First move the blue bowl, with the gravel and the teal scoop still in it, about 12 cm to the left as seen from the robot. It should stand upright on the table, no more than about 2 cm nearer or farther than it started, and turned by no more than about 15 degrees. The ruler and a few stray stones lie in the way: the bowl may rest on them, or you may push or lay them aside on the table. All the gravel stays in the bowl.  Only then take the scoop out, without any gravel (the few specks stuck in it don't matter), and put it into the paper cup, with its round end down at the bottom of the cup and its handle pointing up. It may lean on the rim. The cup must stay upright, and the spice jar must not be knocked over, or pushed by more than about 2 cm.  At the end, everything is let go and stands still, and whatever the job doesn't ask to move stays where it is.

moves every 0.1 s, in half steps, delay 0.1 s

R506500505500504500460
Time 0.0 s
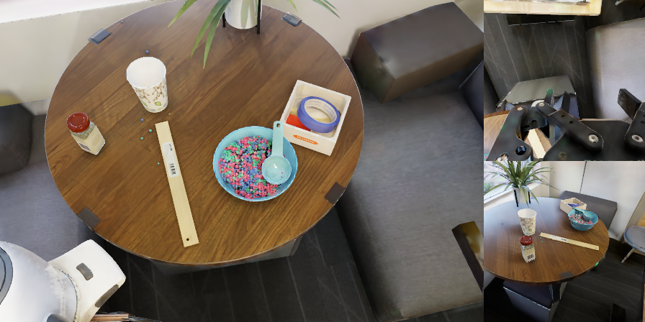C563 R446660259493600497400493499088e493587148

R512502511501508501460
R528504525503520503460
R543508539504532504464
R560512556507544507473
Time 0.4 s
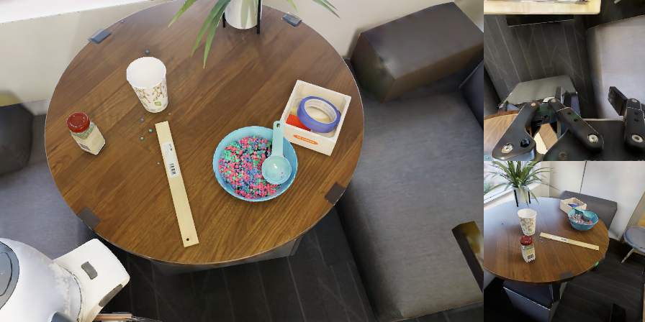C563 R448660261492600498400492503063e492587148

R571516564509550505482
R554514548507538504491
R555514549507540504500
R558514555509544505500
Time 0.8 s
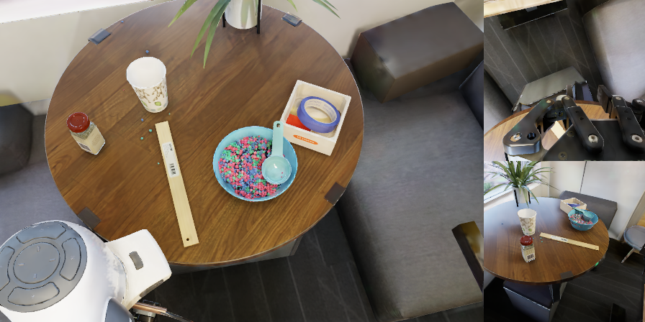C563 R456661268489599503403489523040e489586149

R548512543507536504500
R555514547506540505500
R559514553507544507500
R548512543506536505500
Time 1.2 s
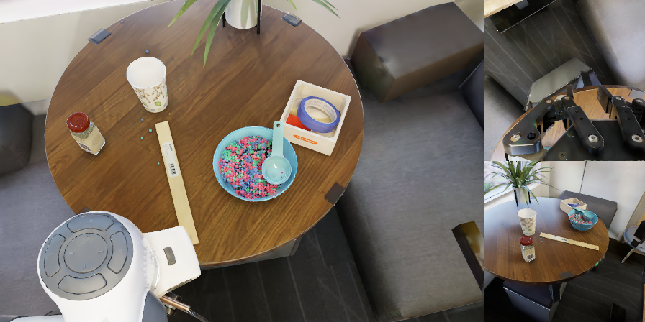C563 R464663275488599508410486540040e486585151

R554512548506540505500
R558514555507546507500
R546510544506536505500
R552514547507538507500
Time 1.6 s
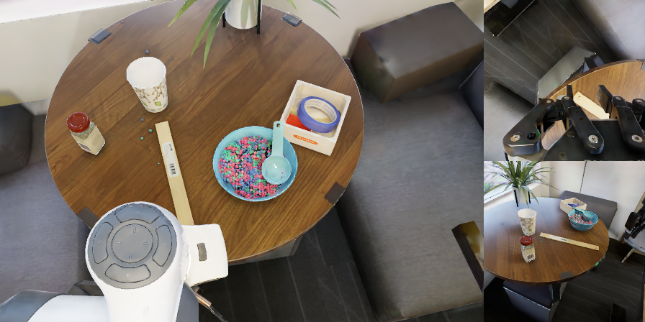C563 R472664282488598513419483557040e484584154

R557514554509544508500
R545510543507536507500
R549512547506540508500
R555512552506546508500
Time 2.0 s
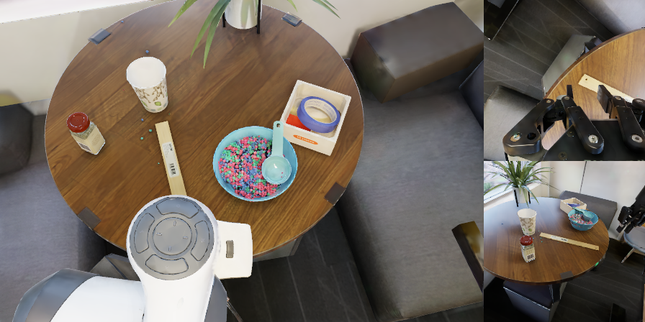C563 R479665289489598518431479570040e482582158

R543508544507536507500
R549510550507540507500
R554508557508544510500
R541506547506536508500
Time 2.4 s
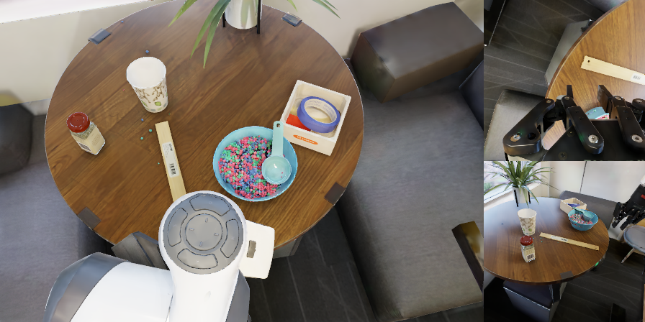C563 R487667295490597523446475581040e481581163

R548508554506540508500
R550508558506542508500
R541506550506536505500
R539506549506534505500
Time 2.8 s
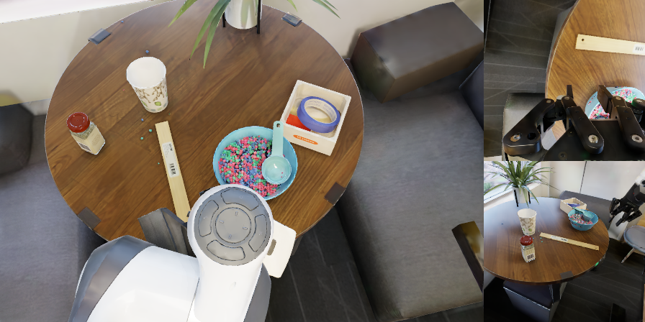C563 R495668302492596528464471589040e480579168

R536506546506532505500
R536504543506532505500
R529504537504526504500
R524502533504522504500
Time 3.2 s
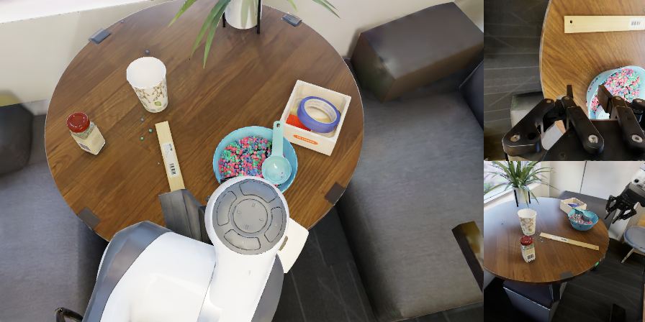C563 R500669307495595531478468592040e480578173

R520502529503518503500
R520500526503518503500
R518500525503516503500
R517500520503514503500
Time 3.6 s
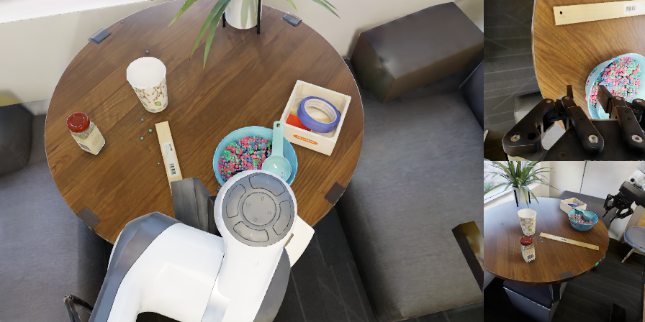C563 R503670310496594532486467593040e481577177

R517500520503514503500
R517502520501514501500
R514500518503512500500
R509500514503508500500
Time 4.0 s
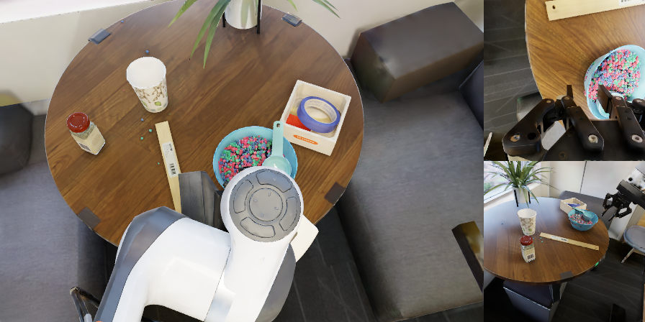C563 R505670312496594533491467594040e481577179

R506500511
R505498507
R505498507
R505498507
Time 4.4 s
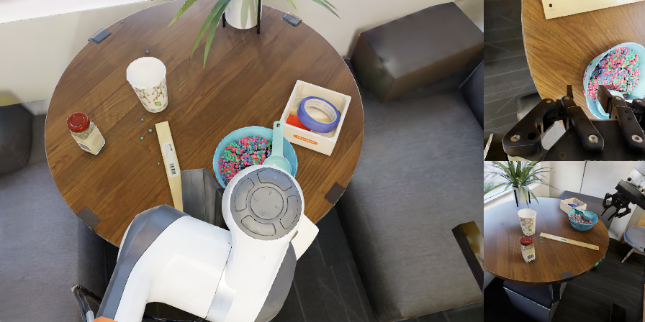C563 R506670313497594534493466594040e481577180

R503498505
R502500504
hold
hold
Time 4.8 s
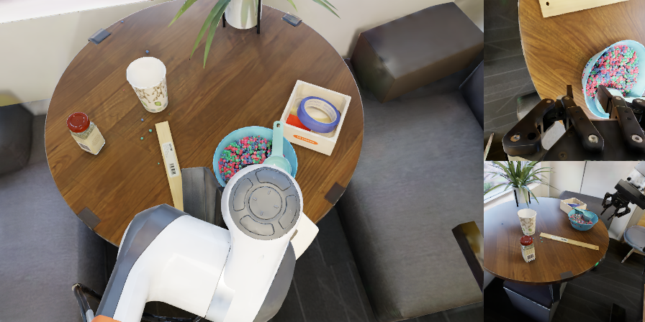C563 R506670313498594534494466594040e481577180

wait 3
R507506507
R516510515
R527528527504500501500
R535546539510500501500
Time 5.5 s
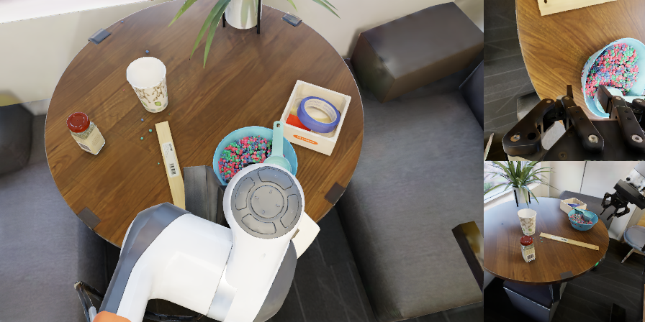C563 R507670314498594535495465594040e481576182

R526562540516498501500
R517574534520496502500
R507574525514494502500
R500568518510494501500
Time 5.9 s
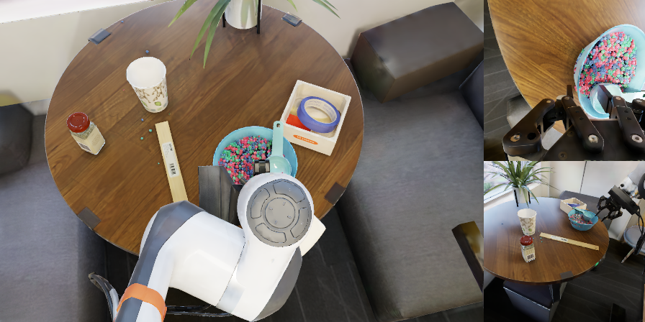C563 R511678321498590543497457590040e485576189

R494548513506494500492
R495534509503494500492
R495518503501494499494
R496508499501494499500
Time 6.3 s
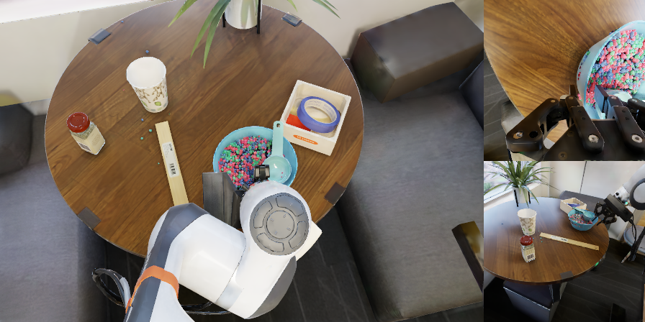C563 R511686324498589545497455589032e488576196

R496502496501494499468
R496500496501494499468
R496500496501494499468
R496500496501494499476
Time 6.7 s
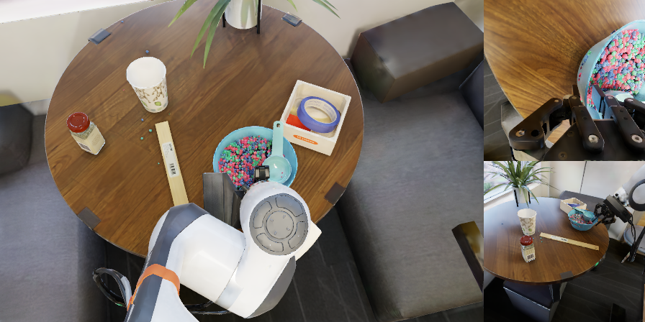C563 R512686324498589545497455589020e488576197

R496500496500496500484
R497500495500496500494
R498498496
R498498496
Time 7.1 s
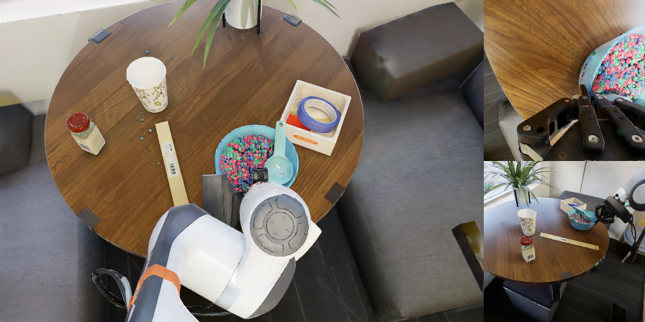C563 R511687324497589545494455589004e489576196

R498498496
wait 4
R498492496
R498484496
R498468496
R498450496
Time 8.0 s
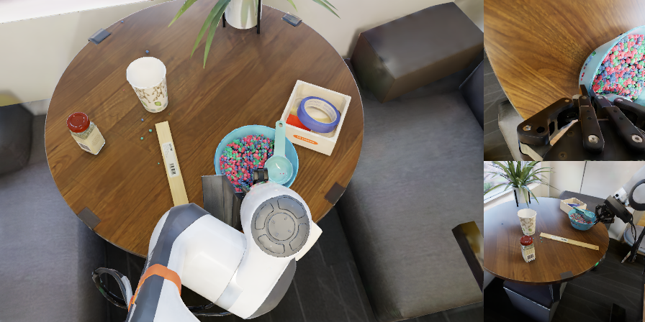C563 R511687324497589545494455589004e489576196

R499442499
R503438503
R507444507
R510456507
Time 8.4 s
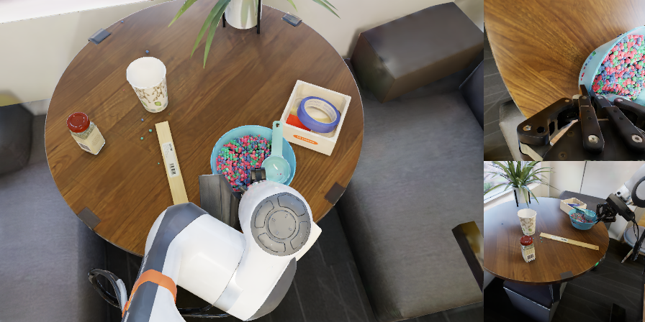C563 R510683323495590544493455589004e488576193

R512464508
R513470509
R513470509
R513470509
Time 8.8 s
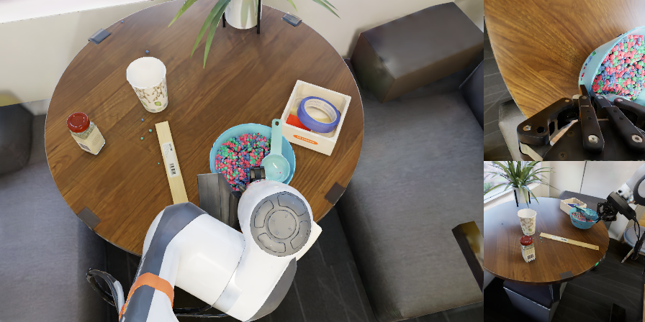C563 R509682323495589545493455589004e487576192

R512472508
R509480505
R506490503
hold
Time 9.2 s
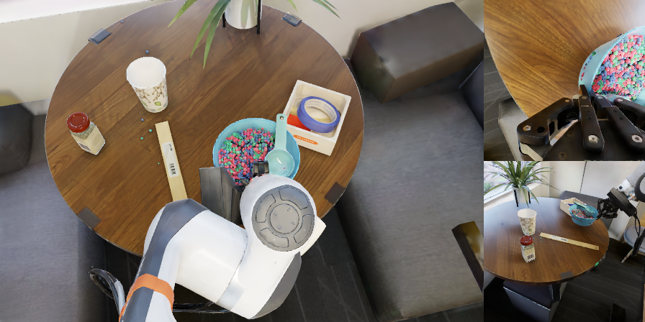C563 R511678324496589545494455589004e487576191

R499504501
R497504500
R496504502
R497504503
R499504501
R500504500
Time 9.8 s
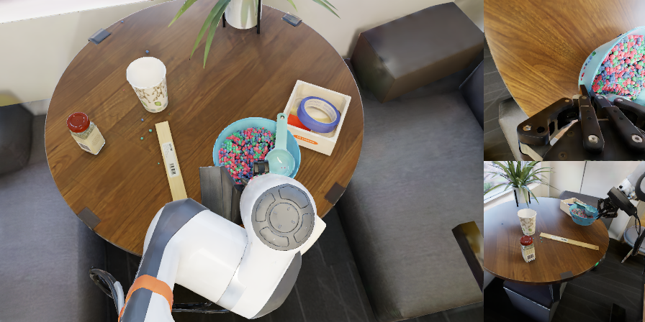C563 R511678324497589545494455589004e487576191

R501504501
R501504501
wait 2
R492504500
R483502501
R456502501
R435500498
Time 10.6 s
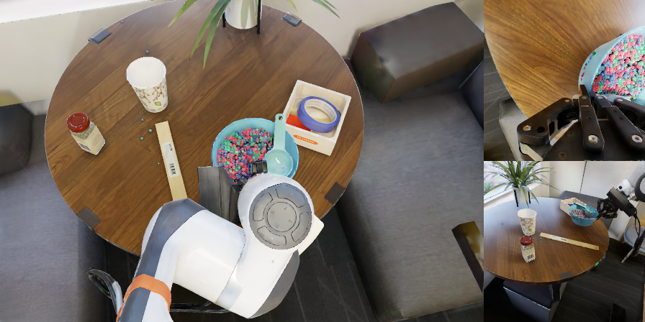C563 R509678324496589545494455589004e486576191

R416500497
R406496494
R416494492
R420490490505502497497
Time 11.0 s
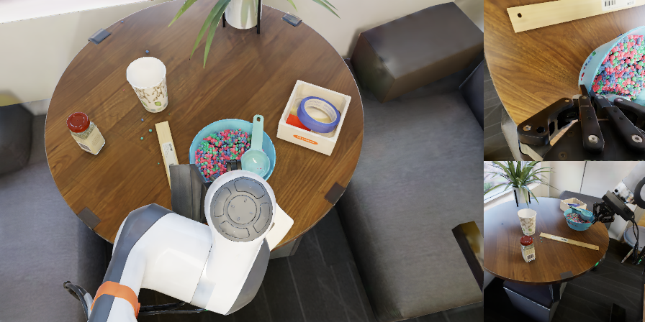C563 R497680324495590543494457590004e484576191

R429488490507502498497
R440488492507502498497
R453498493507502498497
R464504495507502498497
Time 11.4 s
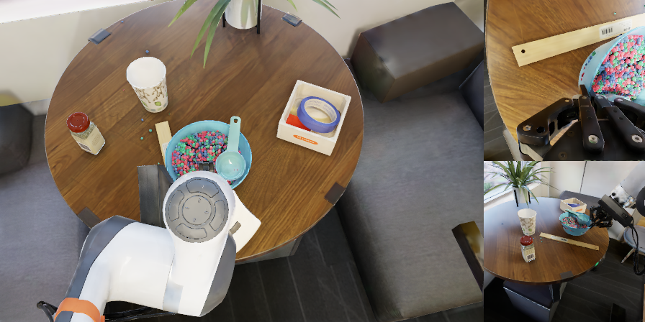C563 R485680323495590543494457590004e482576190

R474506496507502498497
R484510497507502498497
R490512499507500498497
R493514502507500498497
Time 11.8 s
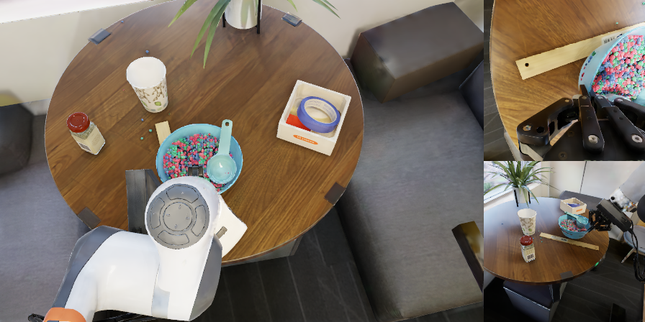C563 R482682322496590543495457590004e481576190

R495516503507500498497
R495512506
R496512507
R496512507
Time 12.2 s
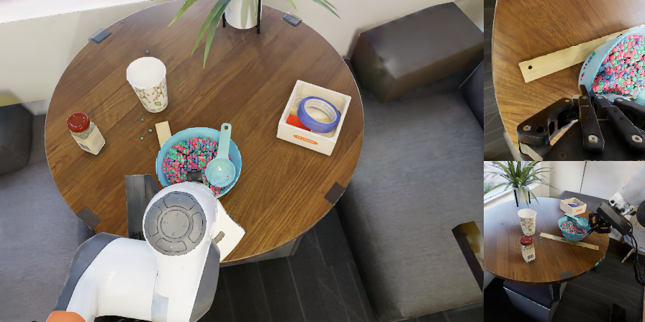C563 R481685322497590543494457590004e481576191

R498510509
R499506507
R497504506
R499504504
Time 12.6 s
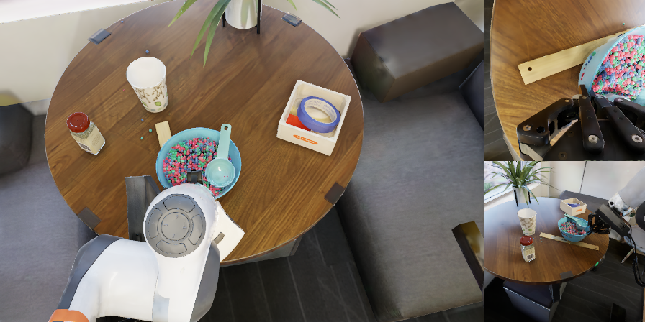C563 R481686322497590544494456590004e481576192

R499502504
R499502504
R497502503
R496502502
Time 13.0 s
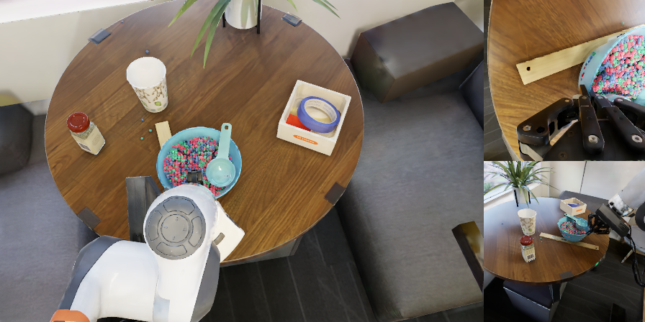C563 R482686323497589545494455589004e482576192

R496502499
R496500499
hold
hold
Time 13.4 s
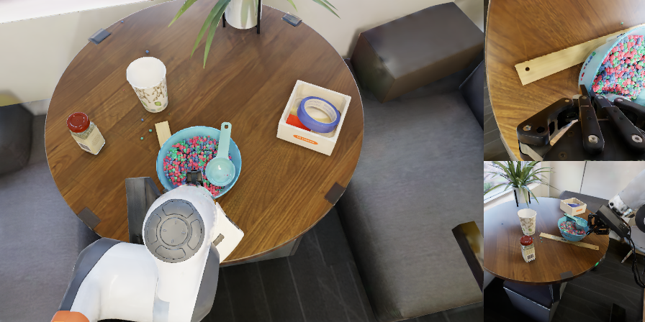C563 R481686323497589546494454589004e482576192

hold
hold
hold
R501500499499500501522
R501500499499500501522
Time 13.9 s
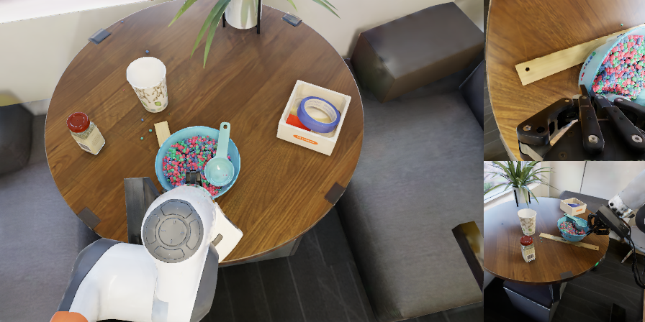C563 R481686323497589546494454589004e482576192

R501502499497500500521
R501504496497500500512
R501506496
R501506496
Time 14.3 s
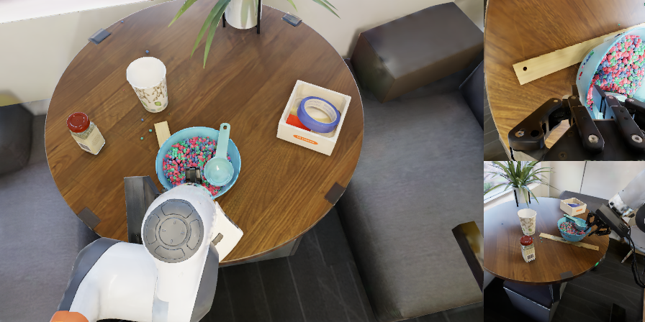C563 R481685323497588547494453588026e482576192

R501506496
R501506496
R501506496
R501506496
R501504496
hold
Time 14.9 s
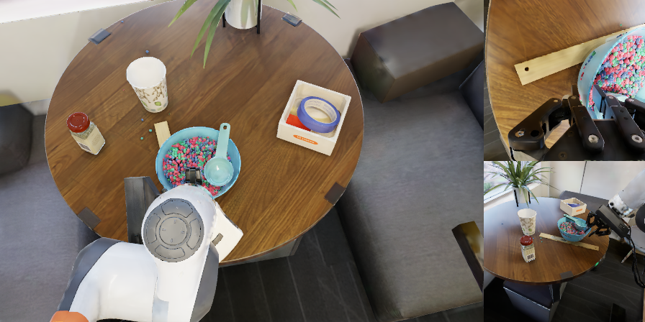C563 R481686323497589546494454589026e482576192

R503492494499498499500
R504482490499496499500
R503458481497490497500
R504434474497484497500
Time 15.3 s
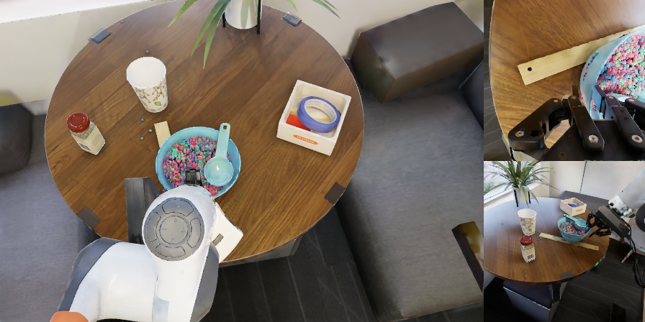C563 R481686322497590544494456589026e482576191

R503422481494474497500
R501420493493466496500
R502432515490458496500
R502448534487452496500
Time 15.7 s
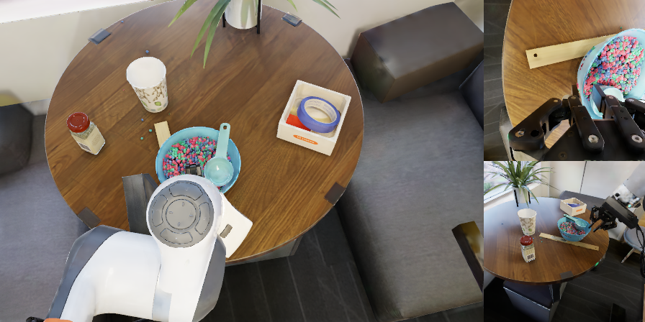C563 R483677320495592540483460590026e482576186

R506462551486448495514
R506474565483446495514
R508486575483444495512
R509494580481444494500
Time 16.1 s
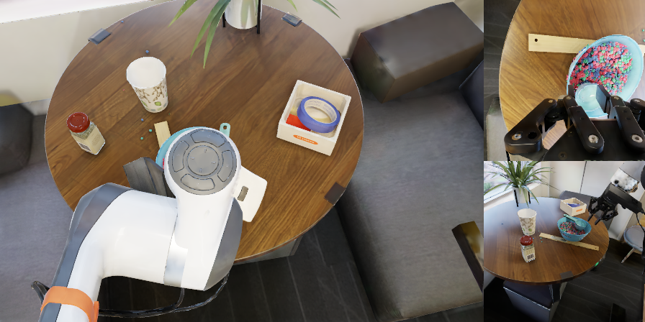C563 R485669324489595529458469585040e485576191

R509500583481442494500
R509502586481442494500
R510504587483444495500
R510504587483444495500
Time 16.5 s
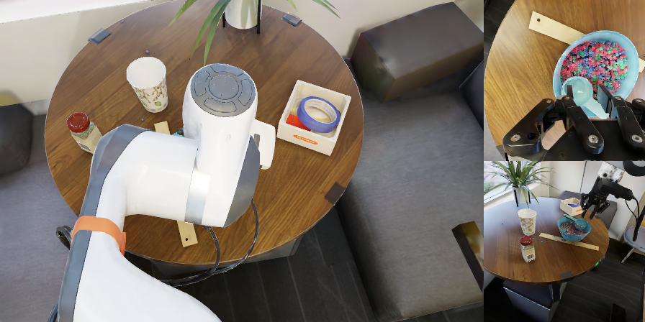C563 R487669332487598518438478576040e489577203

R513506587483444495500
R512508589483444495500
R512510589484444494500
R512510589484444494500
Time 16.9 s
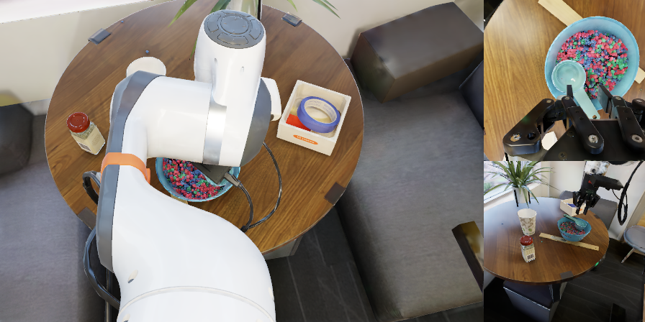C563 R489668341487599505420487559040e494581219

R510510590483444495500
R510510587483446495500
R504510573487458496500
R504512568489464498500
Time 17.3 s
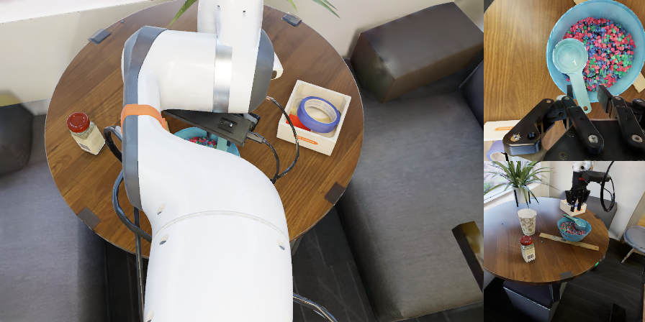C563 R492668349491599493408495538040e497589234

R502512561491466498500
R502508555493468499500
R500508548496474499500
R498508544496476499500
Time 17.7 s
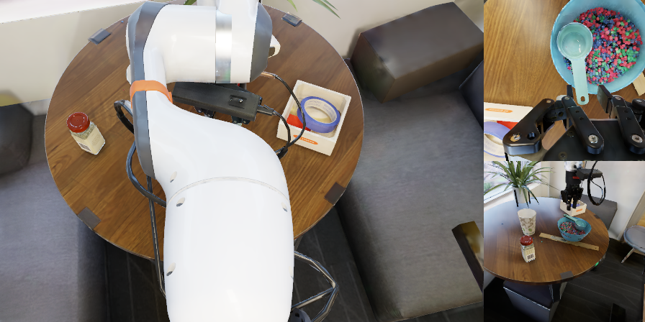C563 R493669355495599487403498525040e498597244

R499510540496478499500
R498510538496478499500
R498510536497480500500
R496512534497482500500
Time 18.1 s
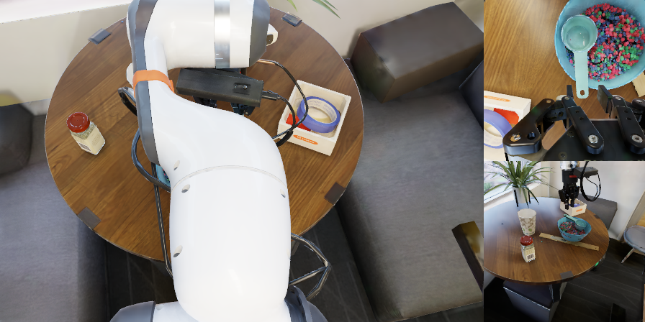C563 R494669358497599484402500518040e498602250

R496512531497482500500
R497512527500486500500
R496512523500488500500
R495510517500490500500
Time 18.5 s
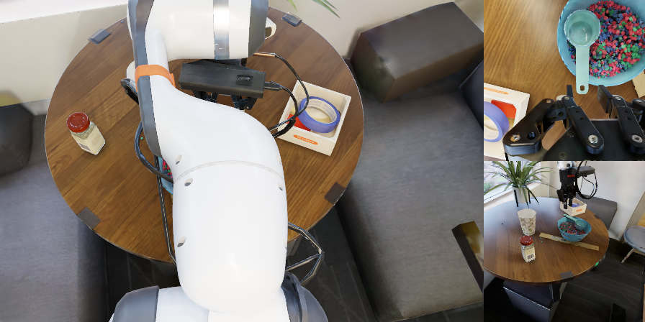C563 R494669361498598482401500513040e497607254

R495508514500492500500
R495510514501492501500
R495510512501492501500
R496510510
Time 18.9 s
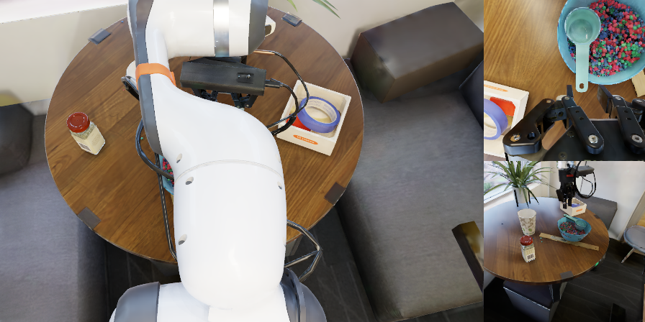C563 R494669362498598482401500511040e497609255

R498508509
R500504506
hold
hold
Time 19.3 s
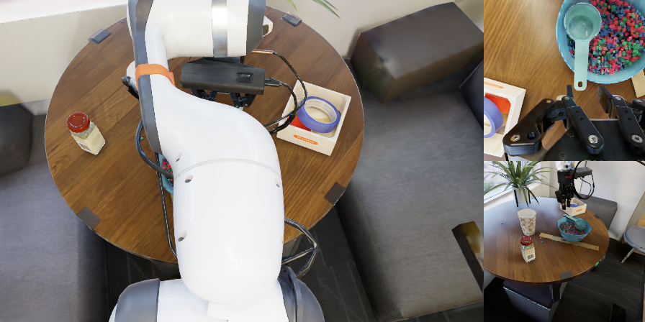C563 R494670363498598482400499509040e497610256

hold
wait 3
R498512496501502499500
R498524496501504499500
R498538496
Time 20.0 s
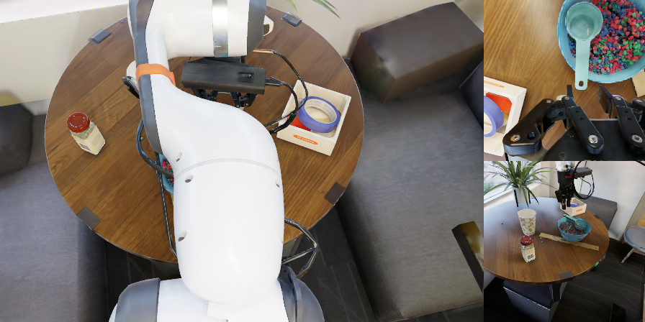C563 R494671363498598482400499509040e497610256

R498544493501506499500
R498542493501506499500
R497528492501506499500
R497522492501508499500
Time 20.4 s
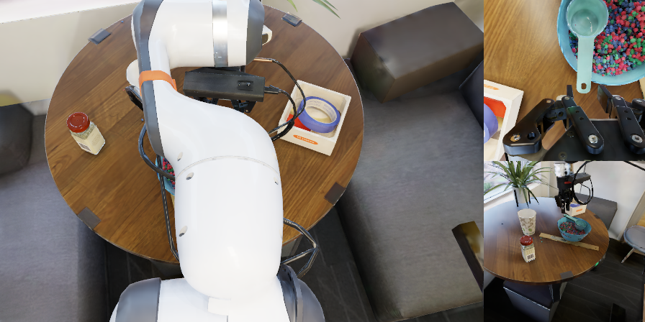C563 R494677363498598482400500509040e497610256

R497518492503508500500
R498518493503508500500
R497518492503506500500
R498514490503506500500
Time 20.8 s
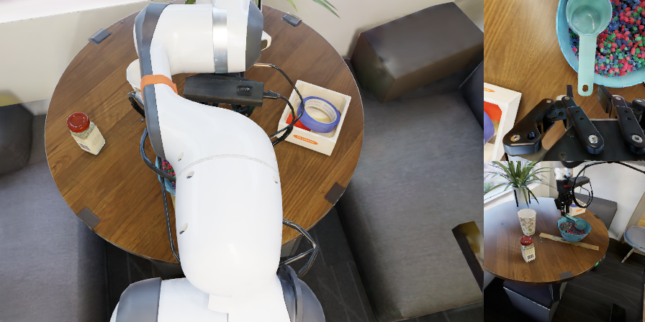C563 R494680363499598482400500509040e497610256

R498512490503506500500
R498512490503506500500
R498506490503506500500
R498502490501506501500
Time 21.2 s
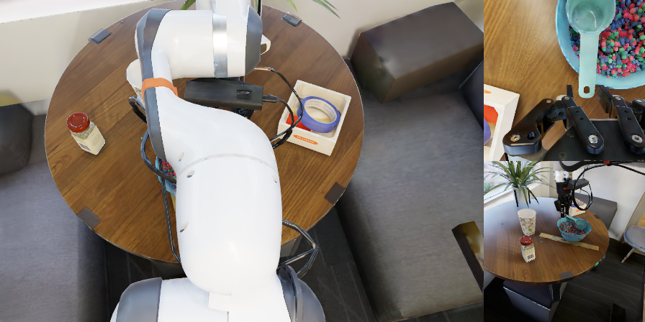C563 R494682363499598482400500509040e497610256

R498500487500506500500
R498502487500506500500
R498502487500506500500
R498502487500506500500
R497502489500506500500
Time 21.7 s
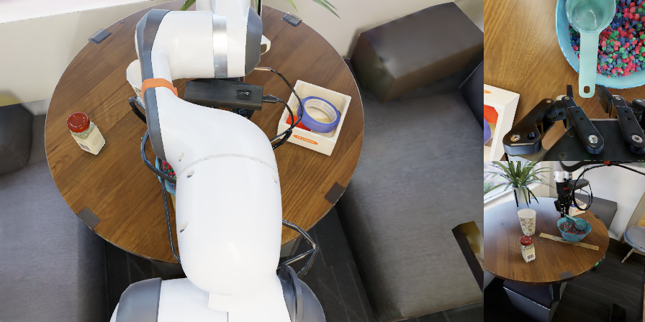C563 R494682363499598482400501510040e497610256

R497502489
R498502490
R497504492
R497504495
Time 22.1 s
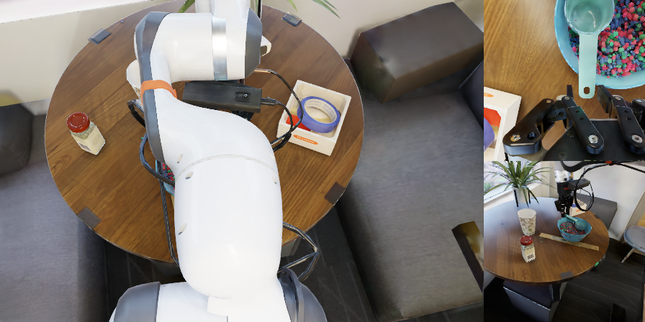C563 R494682363499598483401501512040e497608255

R494504497
R494504500
R494504500
R496504502
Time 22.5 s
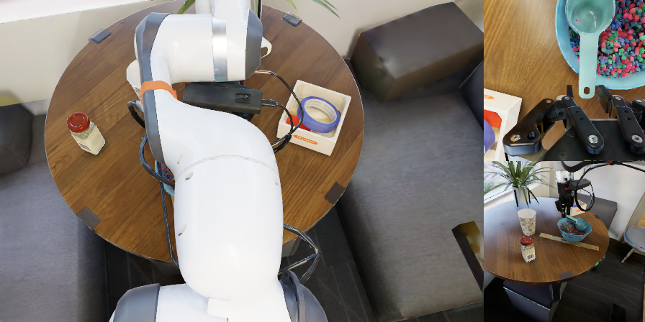C563 R494682362499598482401501512040e497607254

R496504502
R496504502
R496504502
R496504502
R496502502
R499502501
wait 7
R500502503500500500460
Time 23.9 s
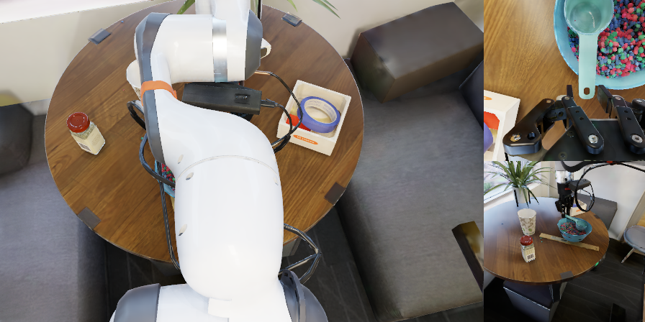C563 R494682362498598482401501512040e497608254

R500502503500500500460
R501502501500500500462
R506500503500500500472
R507498501501500499479
